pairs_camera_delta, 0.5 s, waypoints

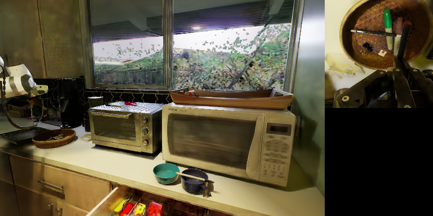R -737 60 1055, 2 81 58, -93 -19 30, 7. Camera 438, -1 -98 -18

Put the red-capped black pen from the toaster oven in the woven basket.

position x=-42 y=+33 z=+24 rotation rx=+0.8 ry=+0.7 rz=-1.1 grip=-7
